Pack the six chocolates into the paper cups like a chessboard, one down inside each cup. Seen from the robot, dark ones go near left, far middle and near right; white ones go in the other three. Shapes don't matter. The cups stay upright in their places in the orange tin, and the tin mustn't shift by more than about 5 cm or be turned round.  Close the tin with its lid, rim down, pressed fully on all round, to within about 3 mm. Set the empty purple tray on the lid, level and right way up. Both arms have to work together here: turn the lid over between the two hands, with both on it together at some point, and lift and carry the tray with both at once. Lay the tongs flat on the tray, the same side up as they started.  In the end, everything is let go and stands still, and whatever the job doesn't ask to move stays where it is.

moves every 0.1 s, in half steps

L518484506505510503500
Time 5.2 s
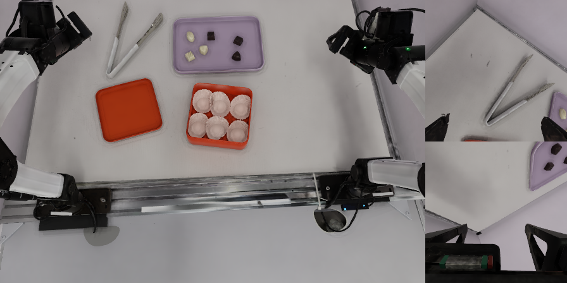C570 R591677384485574566411460524091 L401676390488569572583467545090

L536468513509520505500
L556480519507534509495
L574490523507544512495
L584500528504550515493
L586508531505554516500
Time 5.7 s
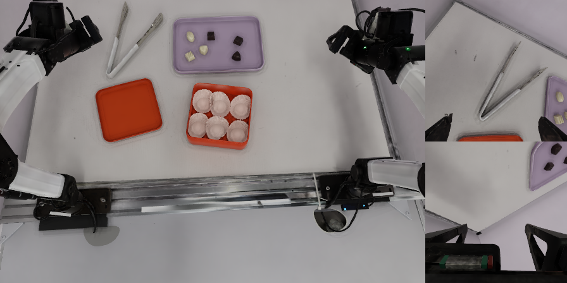C570 R591677384485574566411460524091 L411678390498570571592473529083

L587510533505554516494
L589502535508556517500
L590496536508556517495
L592492539510556515500
L591490541511556514495
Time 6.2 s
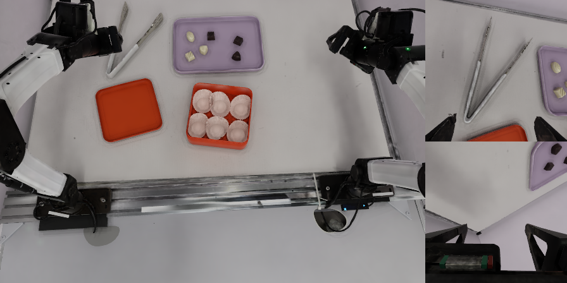C570 R591677384485574566411460524091 L425685394513574566598483500076

L591494538508558514500
L591496535508558514494
L593496534508558514500
L594502525507558515494
L593506521504558515500
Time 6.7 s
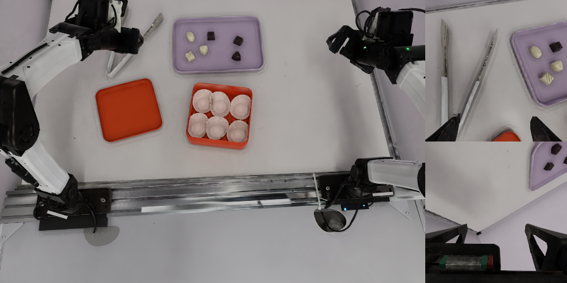C570 R591677384485574566411460524091 L440690399527576559595491469067

L592508519502558516495
L589510519501558514500
L589510516500558516495
L590510513500558516500
L590512511500558516494
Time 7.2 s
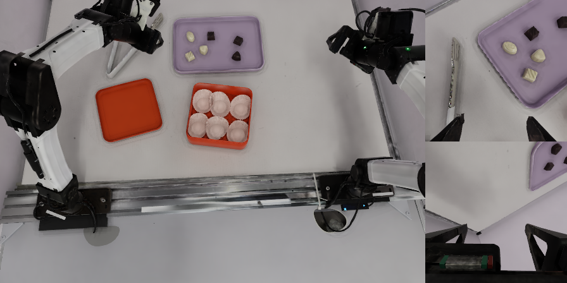C570 R591677384485574566411460524091 L456694404536580548581499441060

L589514506498558514500
L587518503497558515494
L584522503495556517500
L573532496491550515500
L557540488490544513500
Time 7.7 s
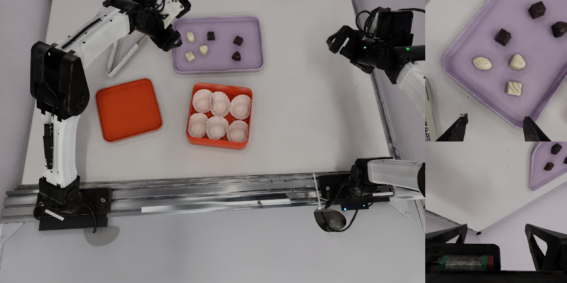C570 R591677384485574566411460524091 L471700408540585535559505420054

L541542481489536511500
L525528483491526507500
L523516487492520503500
L525508490494518502500
L527506492496518501500
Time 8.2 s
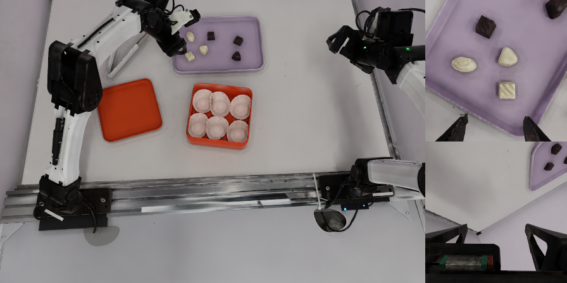C570 R591677384485574566411460524091 L474707407538589525549504413054

L528510490496518501500
L526512487494516502500
L524510489494514499500
L524506491494514499500
L523504490494514499500
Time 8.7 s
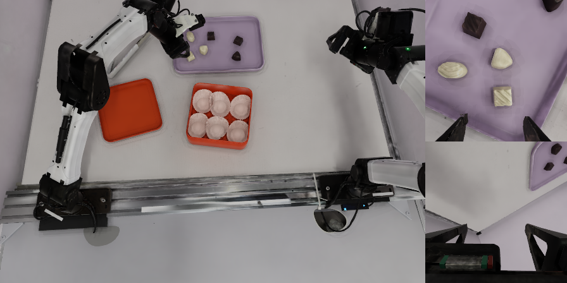C570 R591677384485574566411460524091 L476711406537591521544503410054

L519500492496512498500
L517498489496510498500
L514494489498508497500
L515490493499506496500
L515490493499506496500
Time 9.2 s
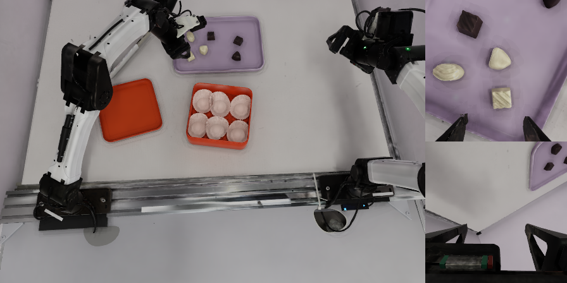C570 R591677384485574566411460524091 L477712406537591519542502409054

L515490493499506496500
L513490494499506496500
L510494497
L506500498
L502504499
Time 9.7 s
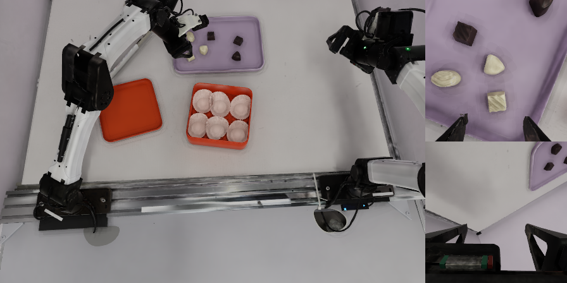C570 R591677384485574566411460524091 L479710405539590518539501408054

L497504500
hold
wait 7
L502510503502496499500
L505524503500492500500
L509538505500490500500
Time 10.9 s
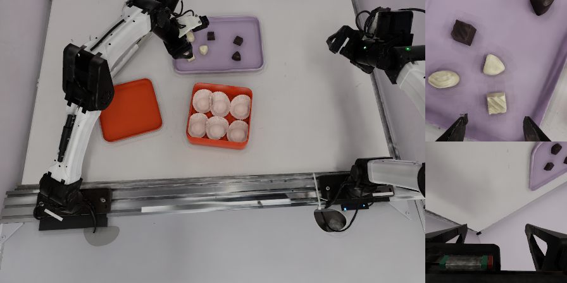C570 R591677384485574566411460524091 L479711405539590518540501408054

L510552503500486500500
L510558503500484503500
L508560504500484503500
L506538508502486503500
L502528509504490502500
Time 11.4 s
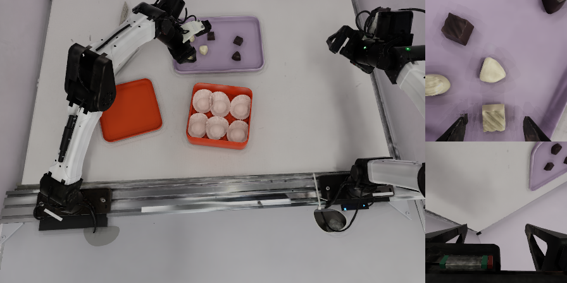C570 R591677384485574566411460524091 L481717406539590520544500410054

L497526505500492503500
L496524501500494503500
L496522501500494503500
L494522499500494503500
L494520499498496504495
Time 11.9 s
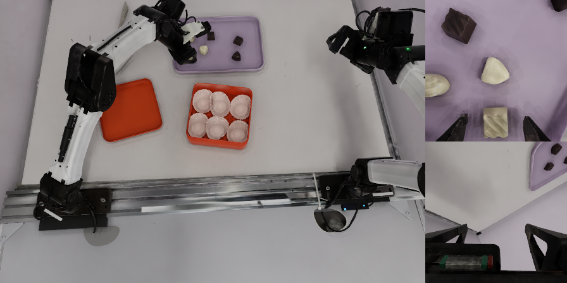C570 R591677384485574566411460524091 L481719406538590521546501411053

L497512500500496503495
L500502500501498502493
L501500502500500500493
L502500499500500500493
L500498497500502500493
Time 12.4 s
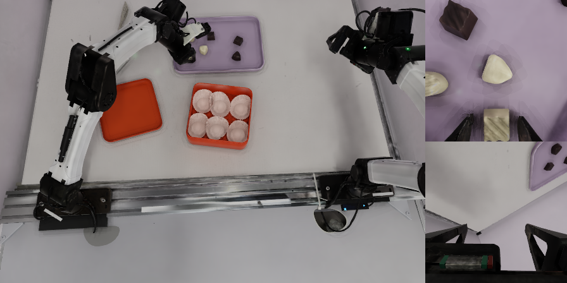C570 R591677384485574566411460524091 L481720406537590521548501412041

L499498498500500500493
L499500498500502500493
L499498498500502500493
L499498498500500500493
L500498497500500500493
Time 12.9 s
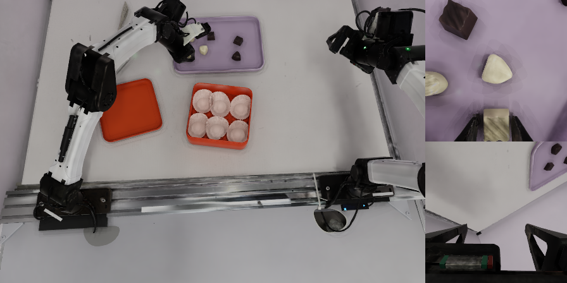C570 R591677384485574566411460524091 L480721406537590521548501412028

L502498499500500500493
L501496502500500500493
L501494502500500500493
L501494502500500500495
L501494502500500500495
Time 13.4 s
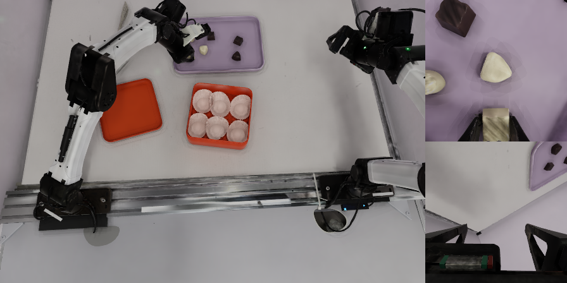C570 R591677384485574566411460524091 L480721406537591521548501412025

L502468506505500496506
L503442510509500495500
L504422512511500494500
L501400512512500493500
L496394511511500494500
L491394505508500497500
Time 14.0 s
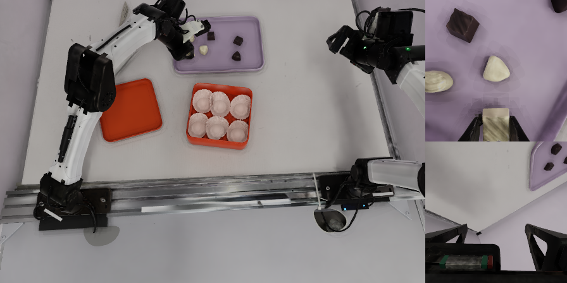C570 R591677384485574566411460524091 L480716406537590522548502412025

L487410500503500498500
L481430492498500501500
L481448489
L487456493
L489458499
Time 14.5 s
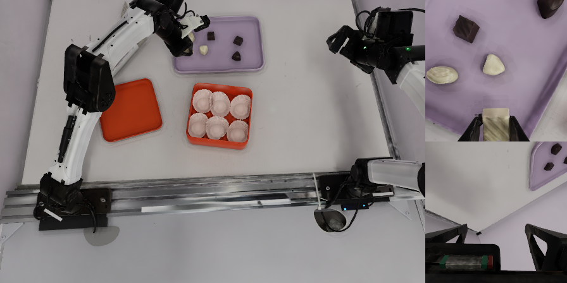C570 R591677384485574566411460524091 L479711404536591519548500412025

L492456503
L495456507505500496500
L495454507506500495500
L496456508506500495500
L495468507505500496500
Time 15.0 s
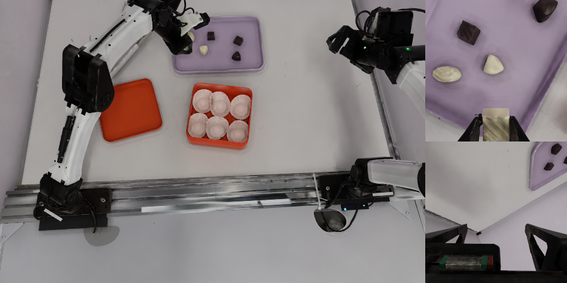C570 R591677384485574566411460524091 L479707404536591520547501412025

L494482505
L495498504
L497506500
L502506499
L503506498
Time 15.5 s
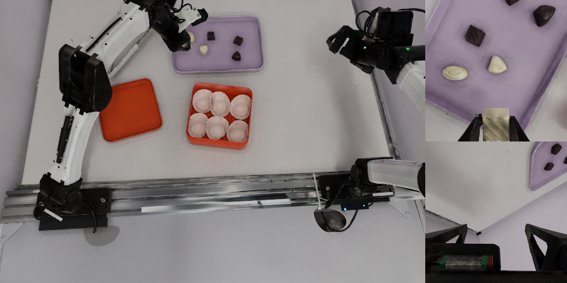C570 R591677384485574566411460524091 L478705405537590521548501412025

L503506498
L502506499
L502506499
L502506499
L502506499
L500506500
L511478494506502498500
L523450490509506495500
L536440471511512494500
L548432457509516495500
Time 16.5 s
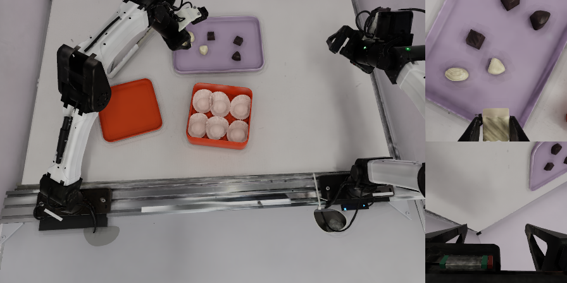C570 R591677384485574566411460524091 L480701405538589523547502412025

L563436438508520497500
L567452424503524498500
L565468418500524500500
L558480416497524502500
L554484419497522502500
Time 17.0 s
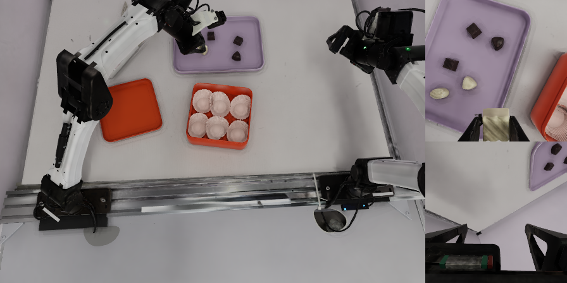C570 R591677384485574566411460524091 L493692393544588520534505406025

L554486419497522502500
L554486417497522502500
L555486415497522502500
L555490415498524504500
L555492415498524504500
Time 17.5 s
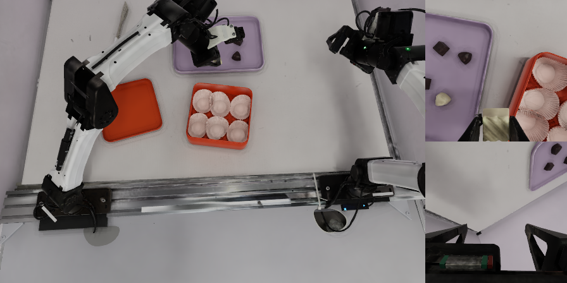C570 R591677384485574566411460524091 L504690379545588513521504402025

L555494418500522503500
L556492420500522500500
L559492423500522500500
L557492424500522500500
L555502428500522500500
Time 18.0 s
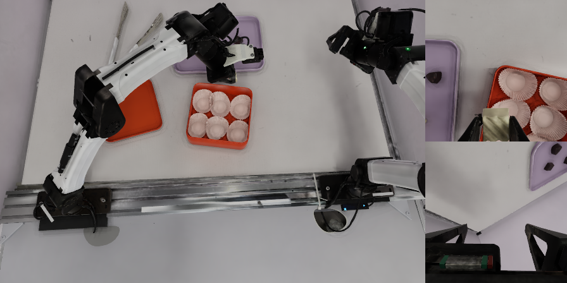C570 R591677384485574566411460524091 L515689365546588507507504400025

L555516434500520500500
L545548447498516501500
L539572462498512501500
L527598479498508504500
L518608491
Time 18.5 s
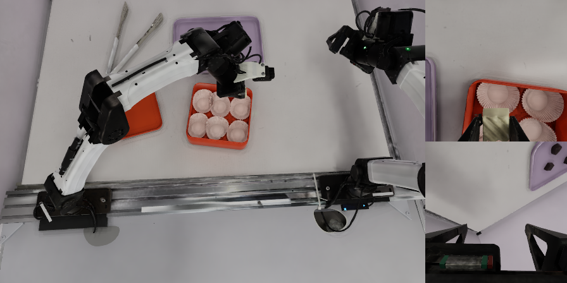C570 R591677384485574566411460524091 L521696357546589502498503400025

L515610496500502503500
L512620496498502504500
L509622495497502505500
L508626494496502508500
L507604492496502508500
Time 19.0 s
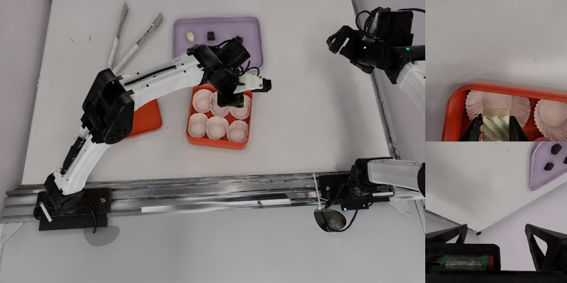C570 R591677384485574566411460524091 L521711357545590501498502400025

L504578492497502505500
L503552490
L503540490
L501536489
L501534489
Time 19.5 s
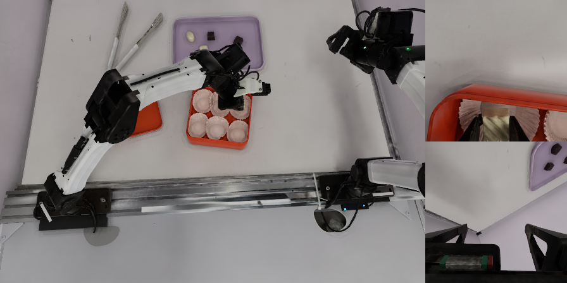C570 R591677384485574566411460524091 L522715357545590501498502400025

L499532488497502505514
L499530488497502505510
L497524492498502504507
L498514497
hold
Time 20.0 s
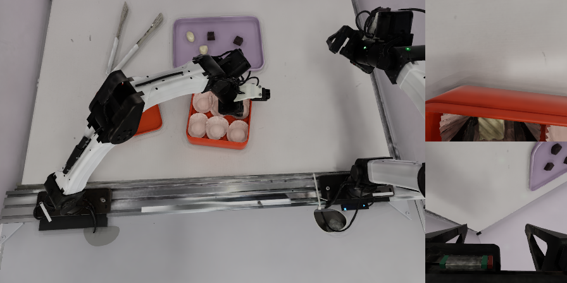C570 R591677384485574566411460524091 L522719356543590499497501400035

L500496503
L500496503
L505468506505500496500
L510440510507500492500
L513414513509498488500
L516388513510498487500
L511368511510498487500
L506352508509498488500
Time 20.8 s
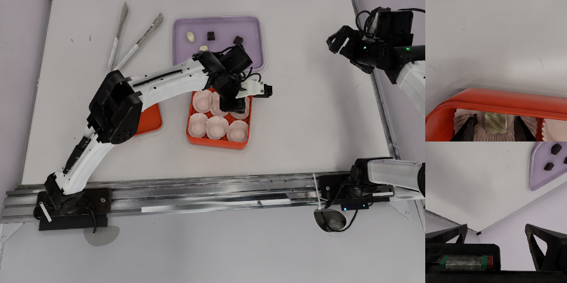C570 R591677384485574566411460524091 L523714357544590500497502400035

L496344511509494488500
L486346514508490491500
L470366529507476492500
L458386546505464491500
L447412565505452491500
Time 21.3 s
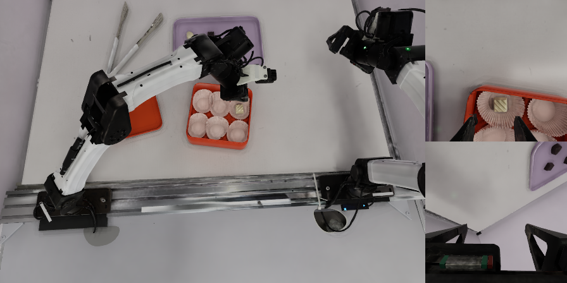C570 R591677384485574566411460524091 L523697359548588506503505400035

L439428584507444489500
L439444594509440488500
L444450597510438487500
L450450595513436484500
L452444597514436482500
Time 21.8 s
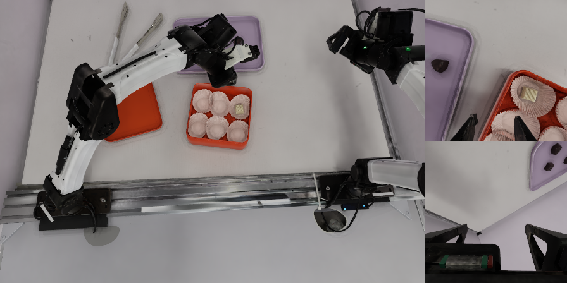C570 R591677384485574566411460524091 L513697372544587520533505406035

L452438597515436480500
L450434601517436479500
L448436602518436481500
L446440599516434482500
L446444599516434482500
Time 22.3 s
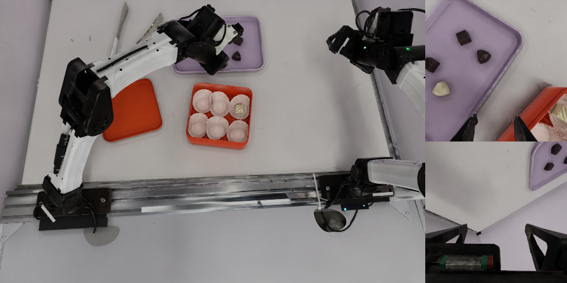C570 R591677384485574566411460524091 L505696386540584538562506422035

L444450597516434482500
L444460597516434482500
L443468599515434483500
L443480599515434483500
L443492599513434484500
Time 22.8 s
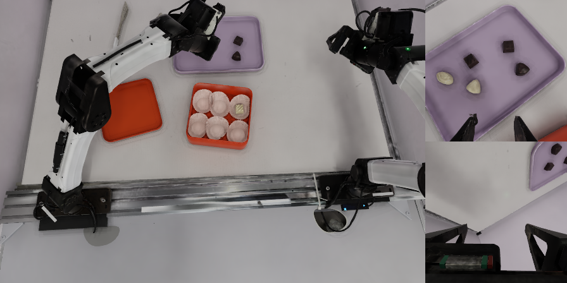C570 R591677384485574566411460524091 L497695398530580553584504446035

L444496600513434484504
L445492602516434485500
L444490600516434485500
L442494597514434486500
L443508583513442490500
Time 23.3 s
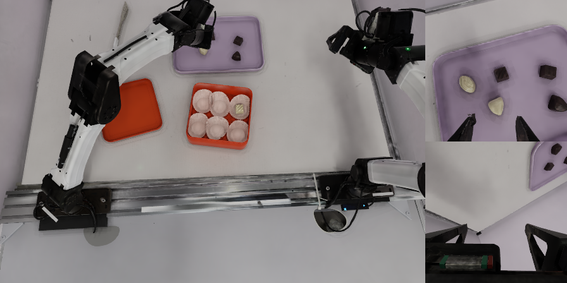C570 R591677384485574566411460524091 L490701412516576563597500476039

L445518566506450495500
L448524547504458499500
L459508535504468499500
L461500528506472501500
L464492529506474501500
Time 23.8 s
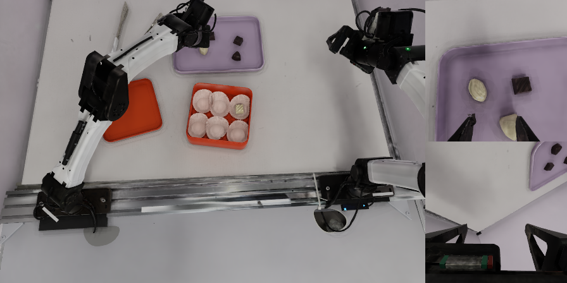C570 R591677384485574566411460524091 L486709417506577563600499491039

L465490533506476501500
L464494531506478501500
L460498527504478502500
L460498524505478503500
L463496524505480503500
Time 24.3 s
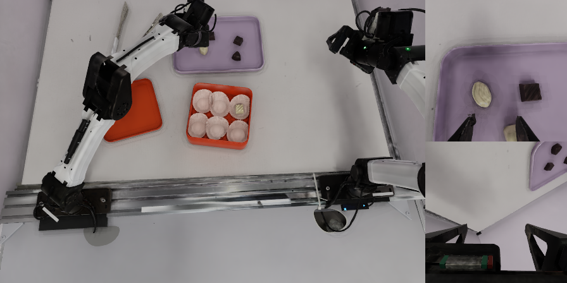C570 R591677384485574566411460524091 L484712419502578563600499497039

L465494527505480503500
L469488525505482503500
L469482522507484502500
L468478518507486502500
L470478516507486502500
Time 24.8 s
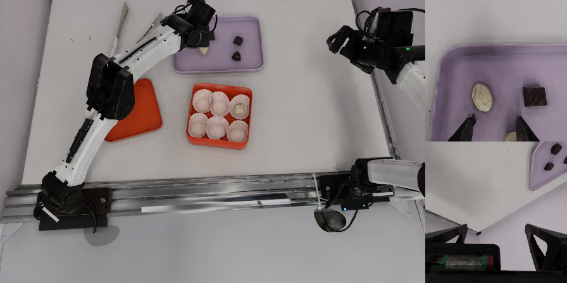C570 R591677384485574566411460524091 L484713420501578563600500500039

L470478516507486502500
L470478516507486502500
L471478515506488501500
L480480511504492502500
L492482506
